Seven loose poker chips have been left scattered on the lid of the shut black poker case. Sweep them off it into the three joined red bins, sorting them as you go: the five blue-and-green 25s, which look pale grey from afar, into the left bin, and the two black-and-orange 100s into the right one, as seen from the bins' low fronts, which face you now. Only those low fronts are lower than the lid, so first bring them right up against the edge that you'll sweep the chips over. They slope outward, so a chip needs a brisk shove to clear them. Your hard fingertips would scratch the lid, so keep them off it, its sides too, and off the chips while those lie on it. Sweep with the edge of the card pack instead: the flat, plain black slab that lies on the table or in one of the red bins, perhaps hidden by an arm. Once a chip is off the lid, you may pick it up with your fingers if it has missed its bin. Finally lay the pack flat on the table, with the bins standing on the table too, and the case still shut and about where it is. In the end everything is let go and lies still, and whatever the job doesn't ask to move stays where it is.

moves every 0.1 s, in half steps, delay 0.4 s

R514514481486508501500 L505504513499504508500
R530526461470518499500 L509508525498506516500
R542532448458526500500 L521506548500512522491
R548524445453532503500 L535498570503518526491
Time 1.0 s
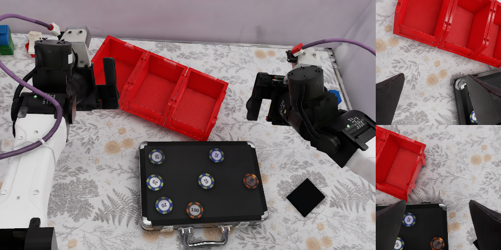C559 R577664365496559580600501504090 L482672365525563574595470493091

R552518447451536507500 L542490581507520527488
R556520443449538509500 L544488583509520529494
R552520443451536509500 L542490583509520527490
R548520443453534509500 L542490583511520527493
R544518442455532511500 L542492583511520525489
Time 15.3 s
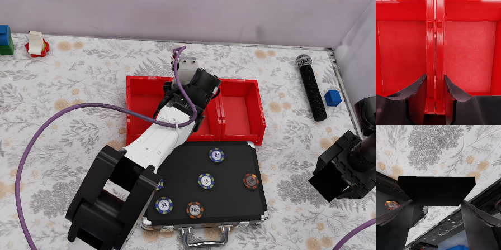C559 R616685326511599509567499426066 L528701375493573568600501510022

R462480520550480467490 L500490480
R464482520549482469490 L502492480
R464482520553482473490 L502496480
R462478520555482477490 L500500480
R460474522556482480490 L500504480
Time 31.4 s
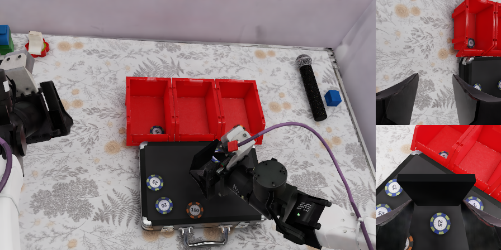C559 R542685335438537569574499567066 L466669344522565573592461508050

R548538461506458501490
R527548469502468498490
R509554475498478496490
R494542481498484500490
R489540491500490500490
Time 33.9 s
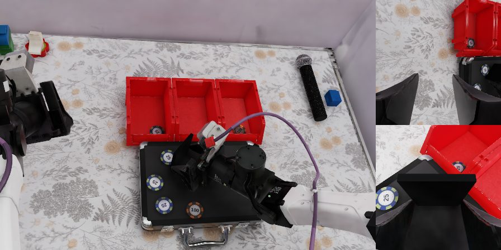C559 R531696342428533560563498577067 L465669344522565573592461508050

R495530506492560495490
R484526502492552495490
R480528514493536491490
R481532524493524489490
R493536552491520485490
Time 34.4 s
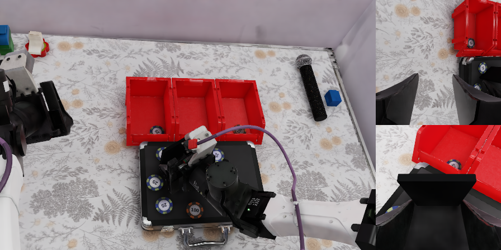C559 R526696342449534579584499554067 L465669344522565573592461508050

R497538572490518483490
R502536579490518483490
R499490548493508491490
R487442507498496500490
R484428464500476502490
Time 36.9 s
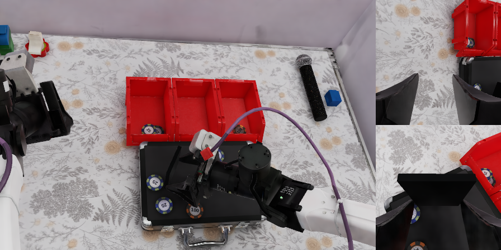C559 R525685327413536533535499594067 L465669344522565573592461508050

R510516483494492495490
R508518485494494495490
R507516489494496495490
R507516491494498495490
R507514493494498495490
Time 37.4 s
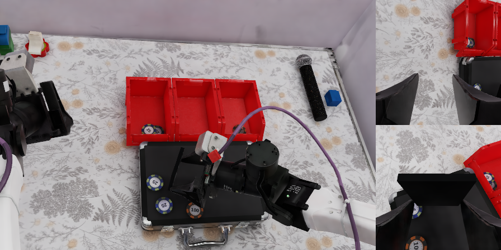C559 R527683325410534527528498596067 L465669344522565573592461508050

R505510494
R502504496
hold
hold
hold
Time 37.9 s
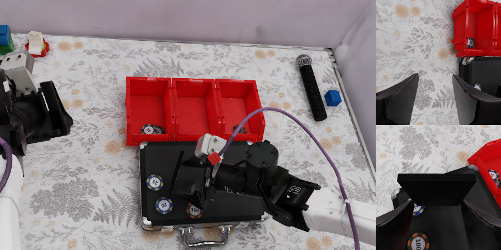C559 R528685324410536525526499597067 L465669344522565573592461508050

hold
R502500480502484500490
R506504458502466500490
R514506443502452500490
R521508434500442498490
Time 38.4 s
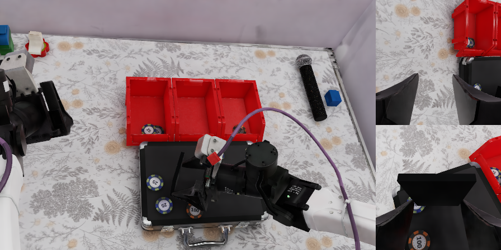C559 R528685324410537524526500597067 L465669344522565573592461508050

R519502436504440502490
R514496439508438505490
R511516451506450505490
R508536463504460502490
R503548474502474500490
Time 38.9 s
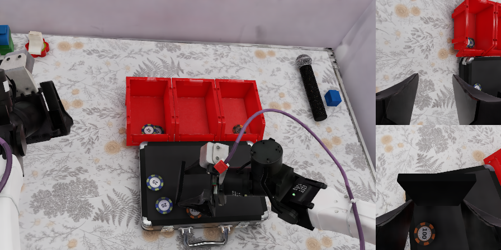C559 R530686317407537504504499600067 L465669344522565573592461508050

R502566482496484498490
R504570484494488495490
R501562488496490498490
R515554488496488498490
R532554485496486496490
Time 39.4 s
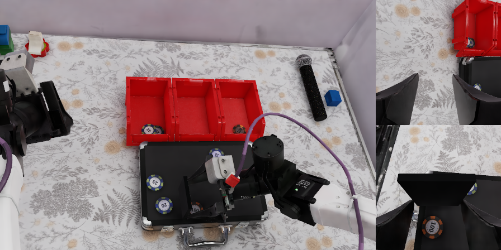C559 R532689311407535485483496598067 L465669344522565573592461508050

R559546490494488495490
R579538494494490495490
R577534492493492493490
R588536489491492491490
R592536483489492489490
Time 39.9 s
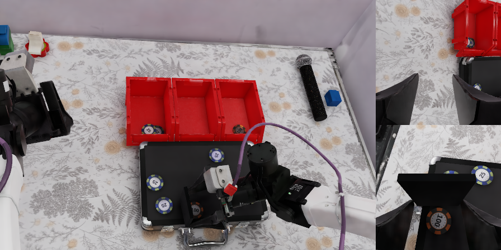C559 R536696310408535481478497598067 L465669344522565573592461508050

R584538481487492489490
R590536481487496489490
R592534481487496491490
R580532482485496488490
R577530494481502488490
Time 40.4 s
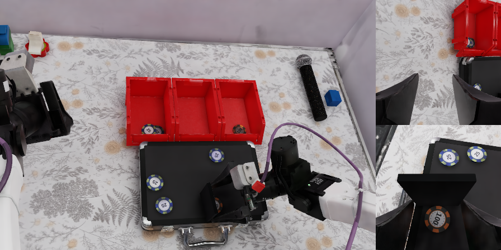C559 R550696314408534481478494597067 L465669344522565573592461508050

R570526501477506486490
R553504497475506487490
R529484489477504488490
R502452482487498493490
R485424486498494498490
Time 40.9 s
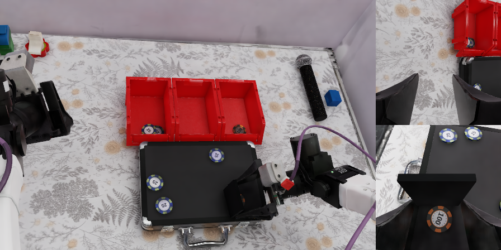C559 R564696316408534483479494598067 L465669344522565573592461508050

R484434502
R487460513494498499490
R494494516486500497490
R497512512480502496490
R497512514482502496490
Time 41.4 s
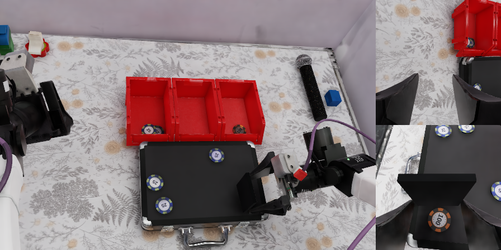C559 R567687319408536485481492598067 L465669344522565573592461508050

R497508514484502496490
R496504518486502497490
R498504520486502497490
R498508516484502496490
R501510508484502496490
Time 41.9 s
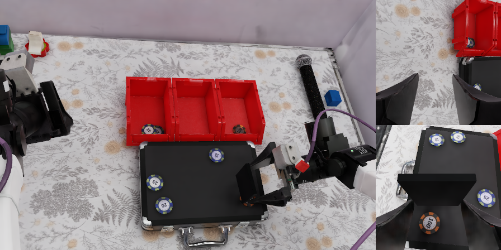C559 R566685322408536485481493598067 L465669344522565573592461508050

R500510502484502496490
R500510500486500497490
R500508500486500497490
R500510500486500497490
R500508498488502497490
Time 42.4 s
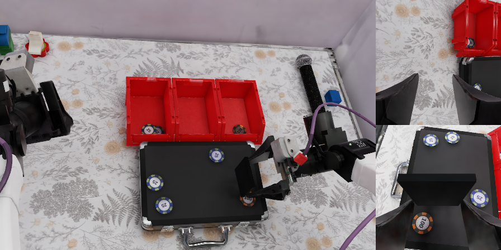C559 R565685325408536486482493598067 L465669344522565573592461508050

R500506496492502499490
hold
hold
hold
R499500528498502500490
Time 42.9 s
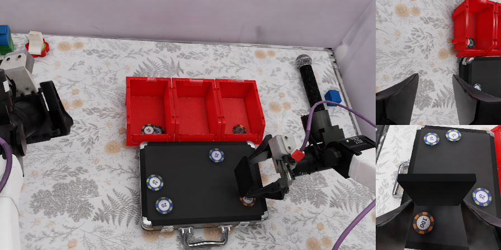C559 R565686325408536484482498598067 L465669344522565573592461508050

R498500560498506500490
R497498564
R496496574504506500490
R494492574508506503490
R491488588510506503490
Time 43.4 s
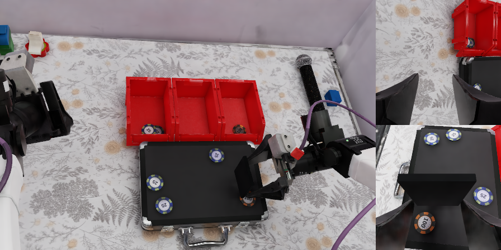C559 R565686327408536485484500599067 L465669344522565573592461508050

R492492574510504503490
R494516562506504501490
R495540550
R496552536
R497552526
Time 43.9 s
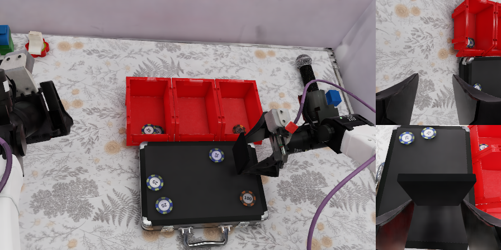C559 R564686342407536489488499599067 L465669344522565573592461508050

R497534526508504501490
R495528528510506501490
R476532522504508500490
R456538514500508500490
R432530501500506500490
